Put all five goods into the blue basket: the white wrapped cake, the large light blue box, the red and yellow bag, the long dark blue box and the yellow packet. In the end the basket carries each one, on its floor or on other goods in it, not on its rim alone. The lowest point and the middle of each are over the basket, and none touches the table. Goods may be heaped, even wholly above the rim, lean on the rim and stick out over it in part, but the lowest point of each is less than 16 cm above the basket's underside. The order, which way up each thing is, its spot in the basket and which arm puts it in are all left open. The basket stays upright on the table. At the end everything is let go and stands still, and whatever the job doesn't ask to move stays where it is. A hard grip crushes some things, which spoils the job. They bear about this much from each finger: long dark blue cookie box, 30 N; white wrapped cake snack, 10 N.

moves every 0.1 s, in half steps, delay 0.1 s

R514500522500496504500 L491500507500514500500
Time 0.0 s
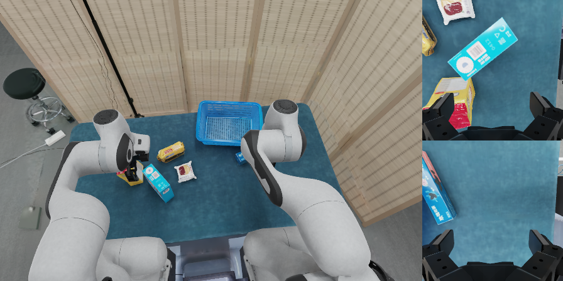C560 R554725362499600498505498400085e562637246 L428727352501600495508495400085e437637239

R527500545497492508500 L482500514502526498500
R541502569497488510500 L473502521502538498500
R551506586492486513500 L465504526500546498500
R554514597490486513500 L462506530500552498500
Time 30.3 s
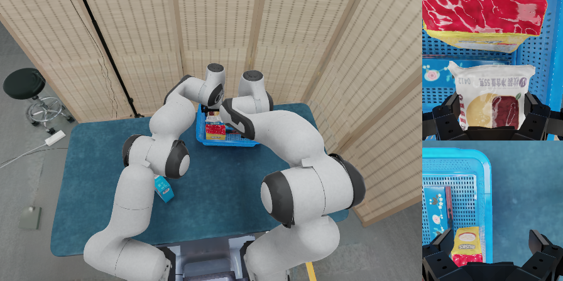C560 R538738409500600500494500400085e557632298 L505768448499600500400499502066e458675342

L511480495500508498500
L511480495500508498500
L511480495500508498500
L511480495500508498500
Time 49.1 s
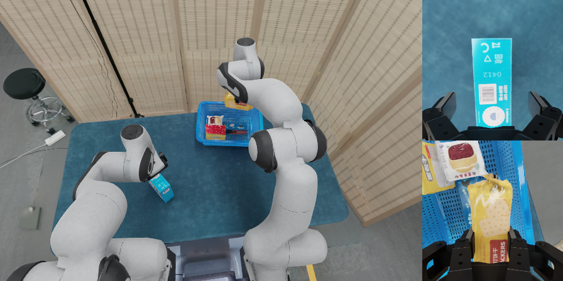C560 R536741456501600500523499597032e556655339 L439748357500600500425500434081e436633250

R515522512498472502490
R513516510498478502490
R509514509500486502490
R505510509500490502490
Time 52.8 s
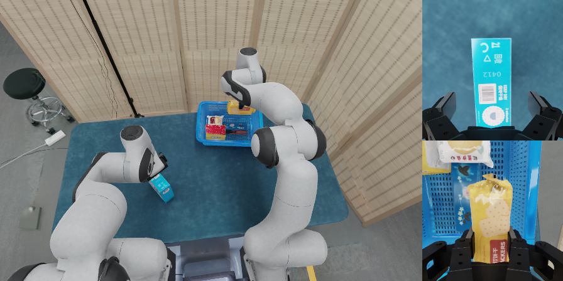C560 R540756457501600499506501600032e559660344 L439749357500600501425501434081e436633250

R498606514 L500590500
R495600509 L504588502
R493592507 L505578507494498499500
R493574507 L505556511494498499500
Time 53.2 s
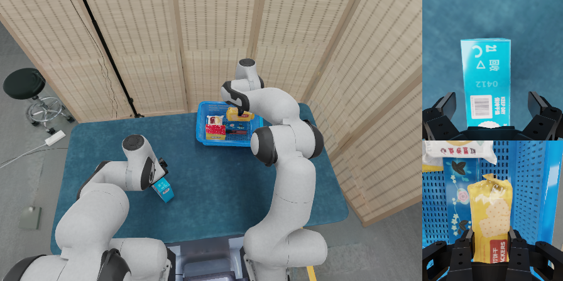C560 R540771456500600498505502600032e559664347 L438759355500600503425502434081e436632254

R495560509 L507536511494498499500
R497540512 L507522511494498499500
R499526512 L507514511
R499518512 L507514511496498500460
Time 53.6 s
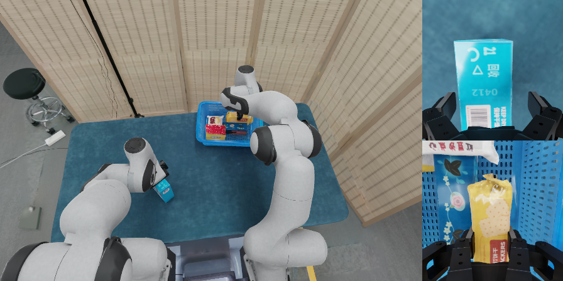C560 R540777455500600499505501600032e559666348 L439762355500600503425502434081e436631259

R499514512 L507514511496498500460
R499514512502502498520 L507514511494498499460
R499514512502502498520 L507512511494498499460
R497514512502502500520 L505510509496498500460
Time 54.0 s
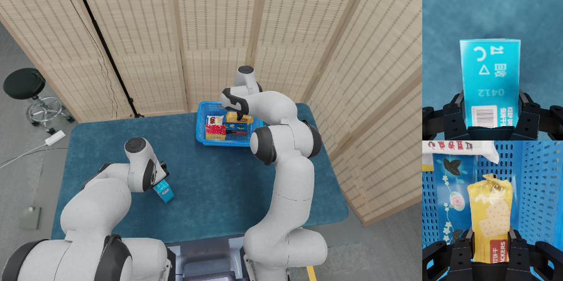C560 R540778455500600499505501600038e559666349 L439763356500600502425501434051e436631260

R497512512502502500514 L504510504496498500460
R499480508 L508482505498498500460
R501446506 L511452505498496500490
R509402495500502500500 L527412511498492500490
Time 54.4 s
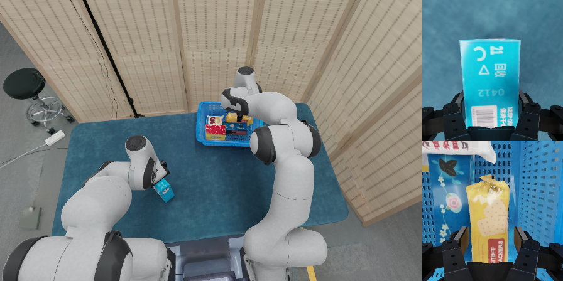C560 R540778456500600500506500600052e559666349 L439762356500600501425501433051e436631261

R516366480498504500500 L542374517500486500490
R531348455496506500500 L560362519502482500490
R542346434496508502500 L570364518504480500490
R550372417494508503500 L575386512504480500490
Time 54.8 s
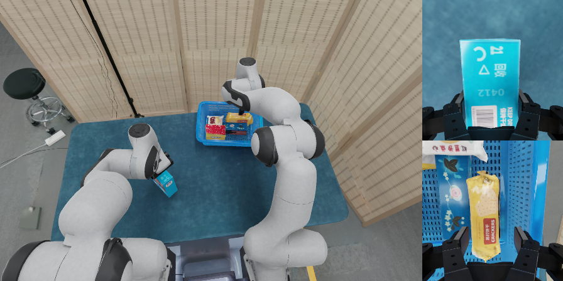C560 R542763457502600502507498600052e560661344 L445750361500600499429499430051e437631258

R549400403493508505500 L573406510504478500490
R546428396491508507500 L573424510502478500490
R544444394491506507500 L573434512502476500490
R542454392493506509500 L577440515500476500490
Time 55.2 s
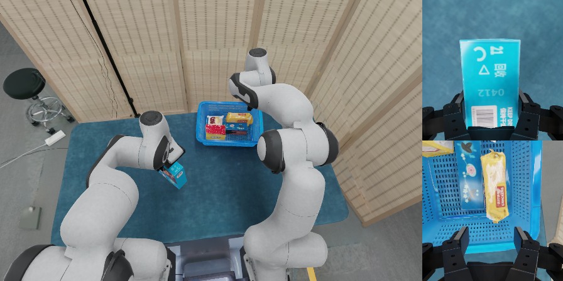C560 R552747450504600503513497599052e562650334 L457739365500600501435500424051e438632255

R544458392493504509500 L578446521498476500490
R546464392495504509500 L582452525498476500490
R548466393495504508500 L585458530496476500490
R548472393497504508500 L587466532496476500490
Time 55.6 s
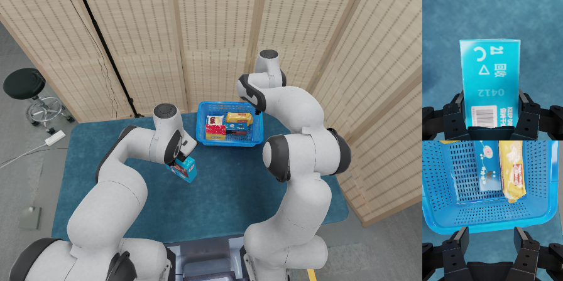C560 R561742438504600500518499598052e563642324 L470732369499600502444501417051e440631259

R550478395497504508500 L587470534496478500490
R550482397499504508500 L587474536496478498490
R552486399501504508500 L587474536496478500490
R552490399501504508533 L584478538496476500490
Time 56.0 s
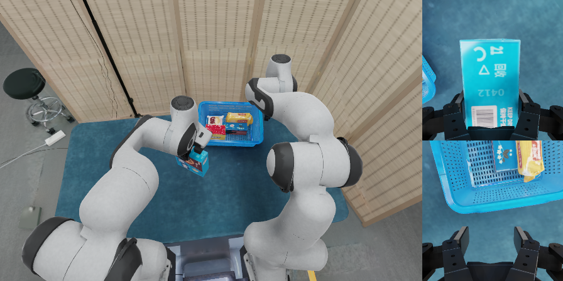C560 R571740427504600499522500598052e564637315 L483730374500600502453502412051e442630267

R550492399501506508533 L582478537496478502490
R550492399501506508532 L580480539498478502490
R547492401501506508519 L578482541498478504490
R547492401501504508506 L576482543499478506490
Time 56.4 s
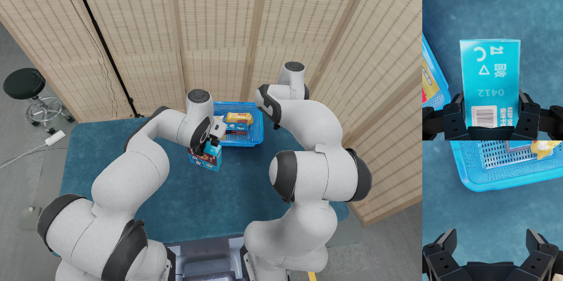C560 R579739417503600498526501597082e564634307 L496730379502600501461502408051e443630276

R547494403503504508500 L575480545499480506490
R547494403503504506500 L577480545499480506490
R545494402503504506500 L577478545499480506490
R545494404503506506500 L579478547499480506490
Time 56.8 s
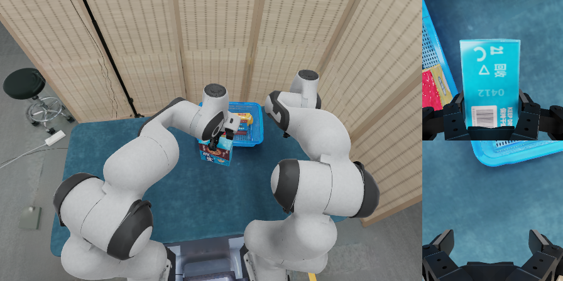C560 R590739405504600498530501595085e563632298 L510730385502600500471501404051e446632289

R543494404503506508500 L579478547499480506490
R545494406503506508500 L579476549500482504490
R545496406503504508500 L579476551500482504490
R542496412505504507500 L577476551500484504490
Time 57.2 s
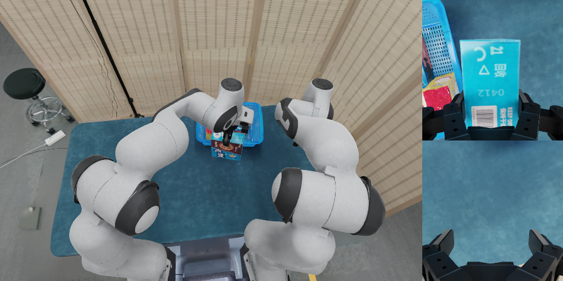C560 R599739395503600497534501594085e562630291 L521731391502600500478500402051e448636300

R538496416505504507500 L577474553501484506490
R517496436505502507500 L576474555501484506490
R501496456503498506500 L578472557501484506490
R487496472503496506500 L575472563502484504490
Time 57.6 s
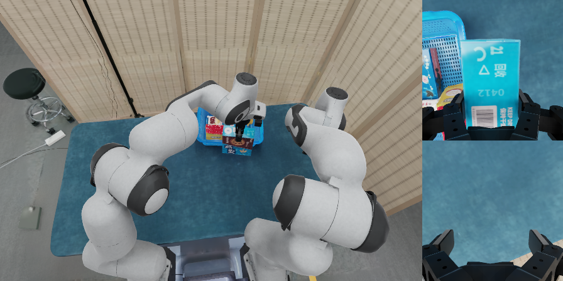C560 R607739385503600498538501593085e561630286 L535732398502600499486499401051e453643313

R482498482503496506500 L571472570504486504490
R484500484503496506500 L555476583504486504490
R483500486503496506500 L542476589504488504490
R485498486504498504500 L524472571504490504490
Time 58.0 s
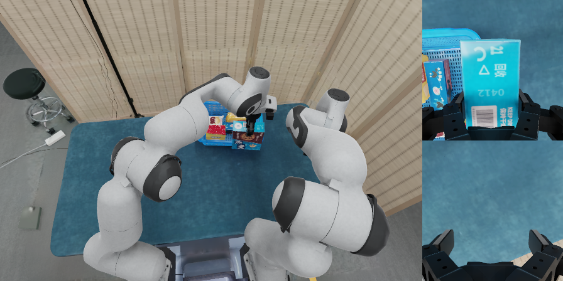C560 R606739384502600498537501593085e561630284 L544733405502600498490499400051e459651322

R489496489 L504472569504492504490
R495496493 L489470563504494504490
R498498498 L481466560506496505490
L480464552508498505490
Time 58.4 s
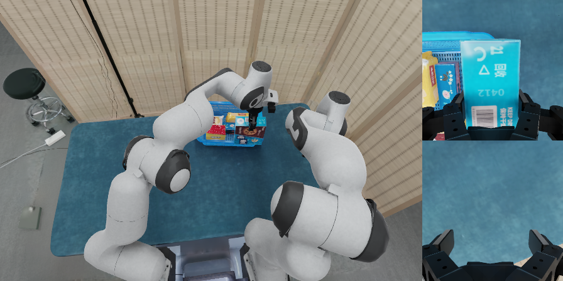C560 R605738382500600500537500593085e560630282 L546736415502600497494497400051e463660329

R502502504 L481466544506500505490
R502502504 L481468540506502505490
R502502504 L482470538508502505490
R502502504 L482470538508504505490
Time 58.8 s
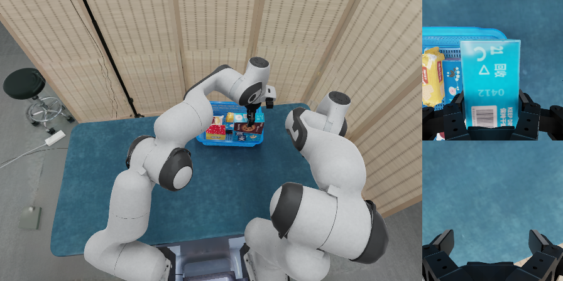C560 R605738382501600500537500593085e559630282 L545736419502600497496497400051e464663332

R502502504 L480472538508504505490
R502502504 L480472538508504505490
R502502504 L482470534508504505490
R502502504 L487462529506504503490
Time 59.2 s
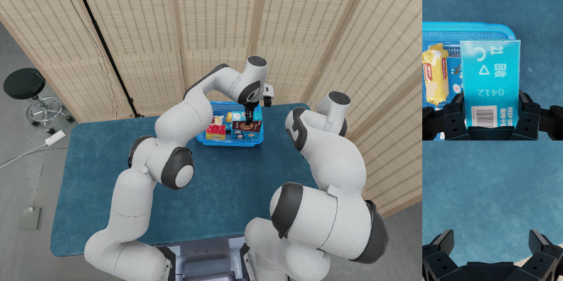C560 R605738382501600500537500593085e559630282 L543739423501600497497497400051e465665333

R502502504 L492454519508506503490
R502502504 L492450513508506503490
R502502504 L491448509506506505490
R502502504 L491448509506504505490
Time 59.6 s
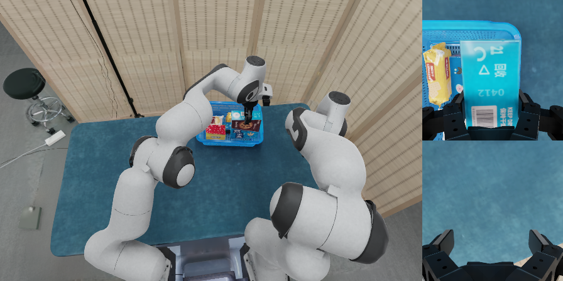C560 R605738382501600500537500593085e559630282 L543739424501600497496497400051e465667334

R502502504 L491450509506504505490
R502500504 L493456509506504503490
R502500504 L493468505
L494484499
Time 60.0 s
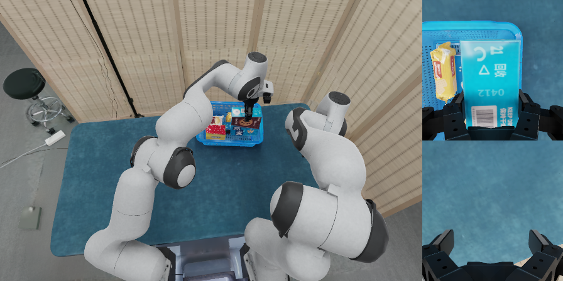C560 R605739383500600500537500593085e559630282 L543734426500600500495500400051e466667334

L492494495
L493500493
L495500493
L495500493
L495500493
L497500494
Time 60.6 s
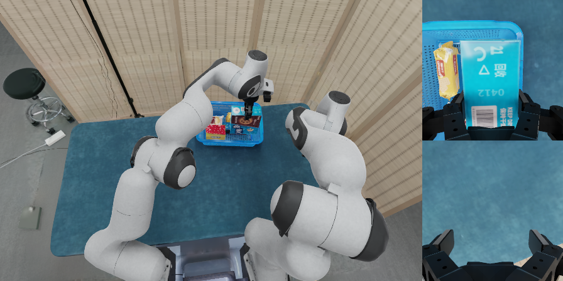C560 R605738383501600500537500593085e560630283 L542733426500600500494500400051e466666334

L496500496
hold
hold
hold
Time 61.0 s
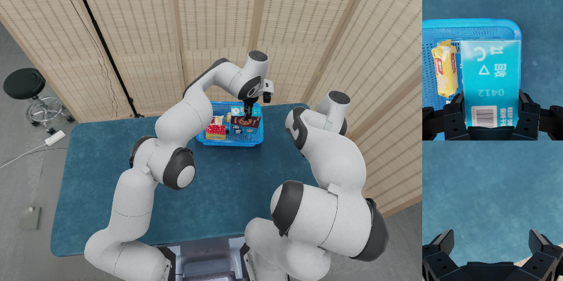C560 R605738383501600500537500593085e560630283 L542733425499600500494500400051e465666333

L502502502
L504502504
L504502504
L504500502
L504500500
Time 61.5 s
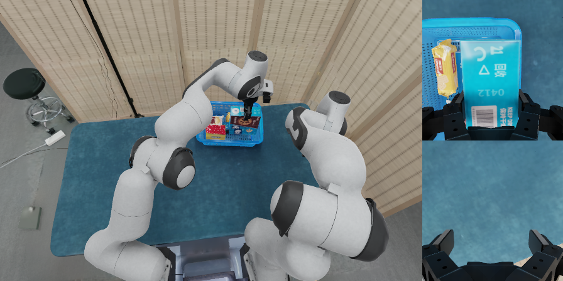C560 R605738383501600500537500593085e560630283 L541733425499600500494500400051e465665333

L504502500
L504502498
hold
L502526500
L500548500
L498574500
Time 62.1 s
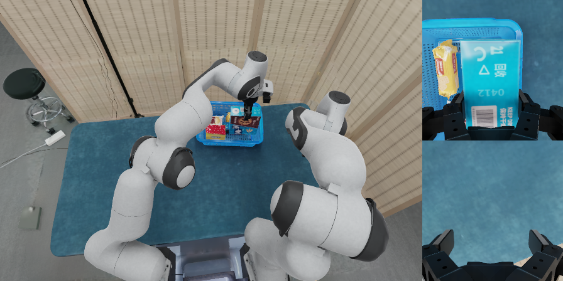C560 R605738383501600500537500593085e560630283 L542734425499600500494500400051e465665333

L498590500
L496598502
L497598506
L497594512
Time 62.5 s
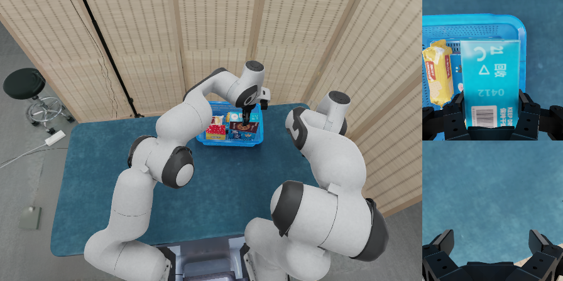C560 R605738383501600500537500593085e560630283 L541747425500600500493500400051e464666334

L494586517
L496572518
L498558516
L500538514
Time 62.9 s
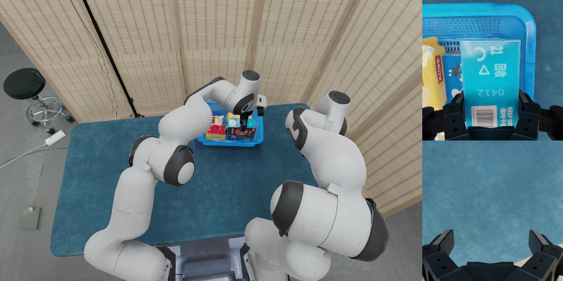C560 R605738383501600500537500593085e560630283 L540758425500600499494499400051e464669336

L503520510
L503510510
L503506510
L503506510502498502521
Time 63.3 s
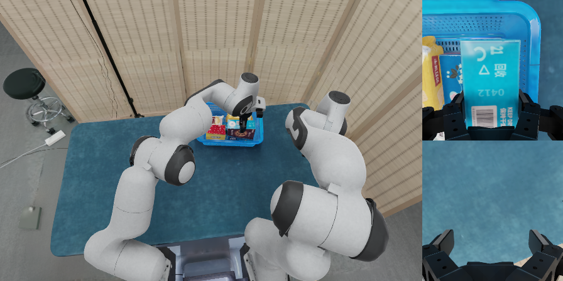C560 R605738383501600500537500593085e560630283 L540761426500600499494499400051e464670337

L503506510502498502521
L503506510502498502521
L503506508502498502515
L504480504
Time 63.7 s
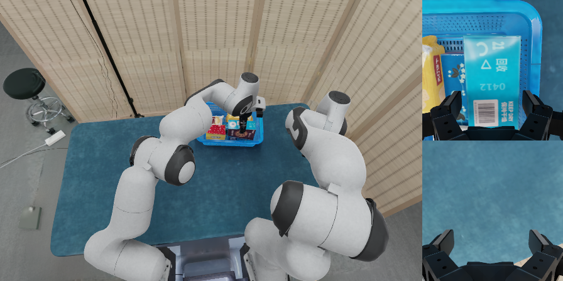C560 R605738383500600500537500593085e560630283 L539760426500600500494500400070e464670337

L502452500
L494412485
L483378470
L468364444
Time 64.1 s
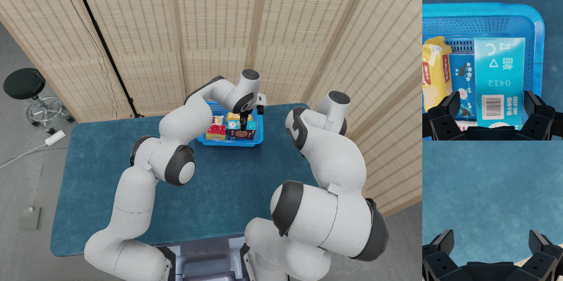C560 R605738383500600500537500593085e560630283 L540755428500600501494501400072e464669336

L458362425
L448388408
L439418399494500501500
L432446392492500501500
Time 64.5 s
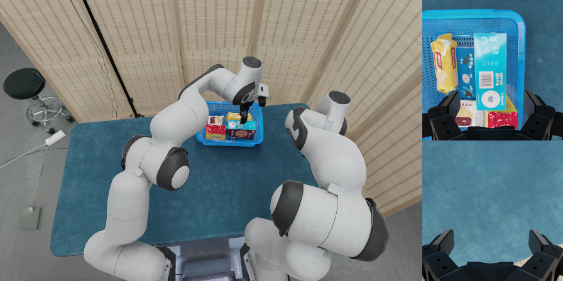C560 R605738383500600500537500593085e560630283 L537735423500600503495503400072e461659329

L428462387492500501500
L428472387494500499500
L428476387
L426482387496502500513
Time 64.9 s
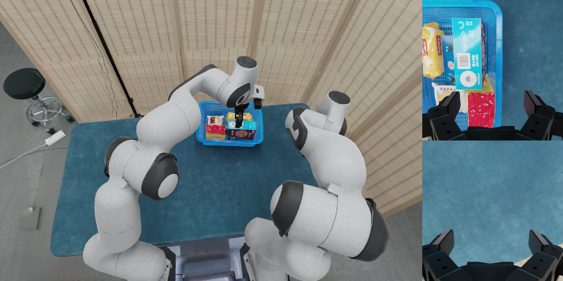C560 R605738383500600500537500593085e560630283 L530728413499600502496502400072e455648319

L424486385496504500513
L424492385498504500511
L424496387
L438500410
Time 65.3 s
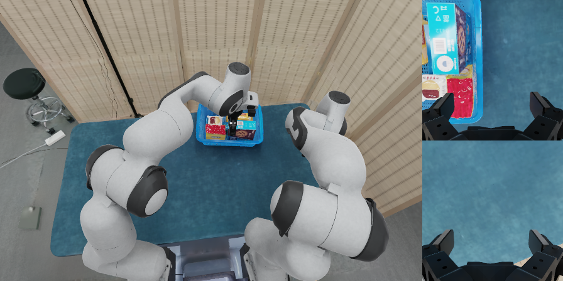C560 R605738383500600500537500593085e560630283 L522725401499600501496501400085e450639308

L441504415
L448506424
L452508426
L457506437
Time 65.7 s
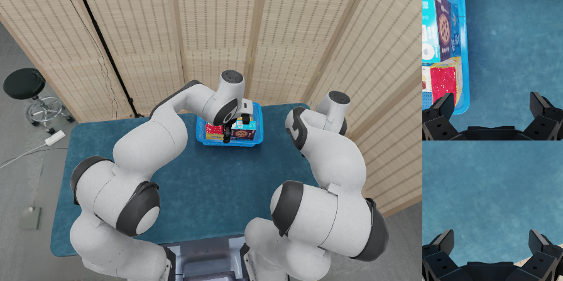C560 R605738383500600500537500593085e560630283 L516724391498600501496501400085e447634297

L460506443
L462504447
L465506452
L467506454
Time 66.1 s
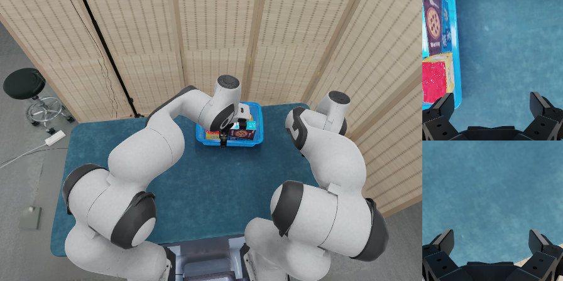C560 R605738383500600500537500593085e560630283 L513724387498600501496501400085e446633291

L469506456
L468506458
L468506458
L470506462
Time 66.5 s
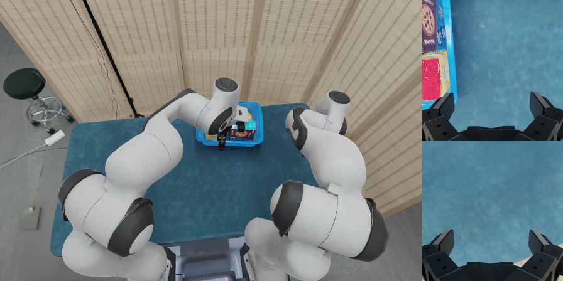C560 R605738383500600500537500593085e560630283 L511724384498600501496501400085e446632288

L474506467
L477506471
L479506475
L481506476
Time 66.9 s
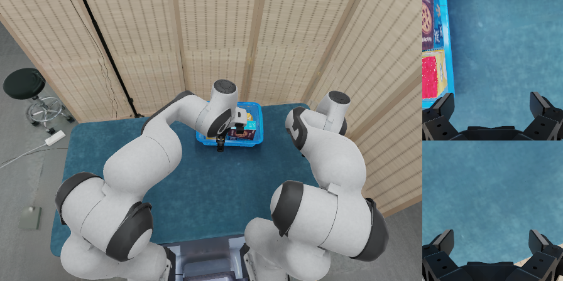C560 R605738383500600500537500593085e560630283 L510724382498600501496501400085e445631285

L480506480
L484506482
L491504489
L499504494
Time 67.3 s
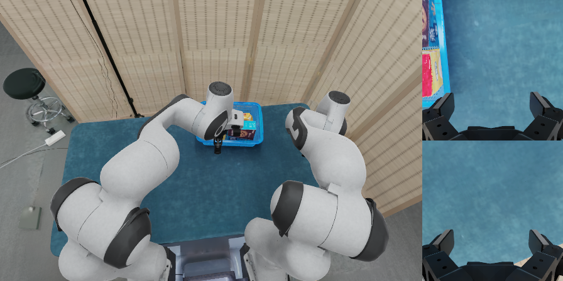C560 R605738383500600500537500593085e560630282 L507725380499600501495501400085e445631283

hold
L506502503
L506500503
L506500503
L506500503
L506500503
L506500503
L506500503
L506500503
L506500505
L504500504
L504502504
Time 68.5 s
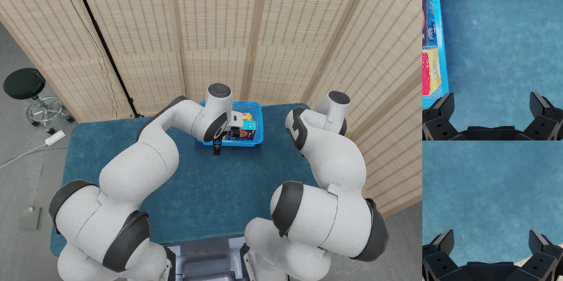C560 R605738383500600500537500593085e560630282 L507725379499600501495501400085e445631282

L502502502
L502504502
L502504502
hold
hold
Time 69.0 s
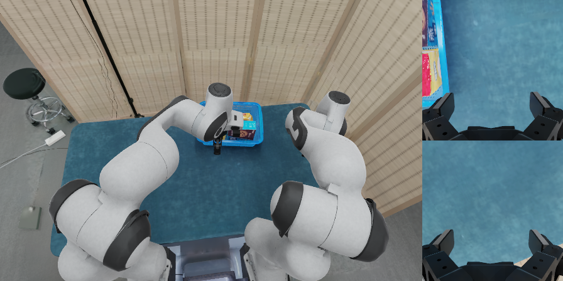C560 R605738383500600500537500593085e560630282 L508725380500600501495501400085e445631282

hold
hold
hold
hold
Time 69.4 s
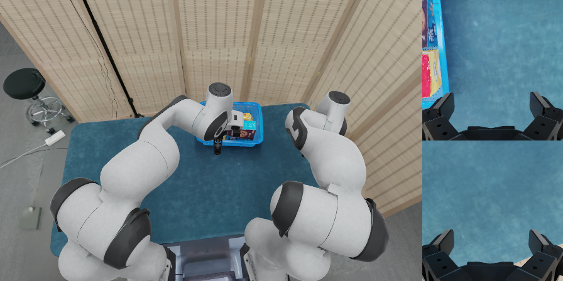C560 R605738383500600500537500593085e560630282 L508725380500600500495500400085e445631283

hold
hold
hold
hold
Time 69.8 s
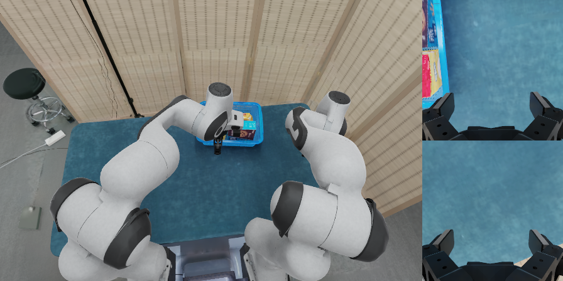C560 R605738383500600500537500593085e560630282 L508725380500600500495500400085e445631283

hold
hold
hold
hold
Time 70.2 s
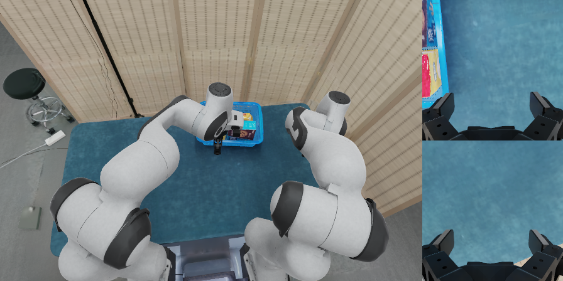C560 R605738383500600500537500593085e560630282 L508725380500600500495500400085e445631283

hold
hold
hold
hold
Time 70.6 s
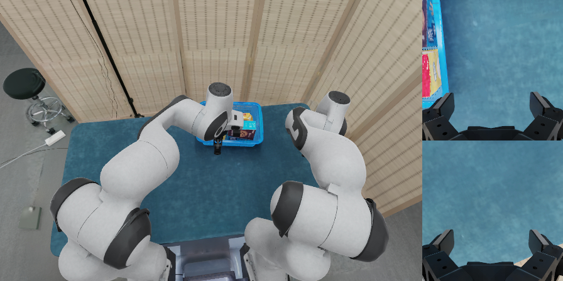C560 R605738383501600500537500593085e560630282 L508725380500600500495500400085e445631283

done
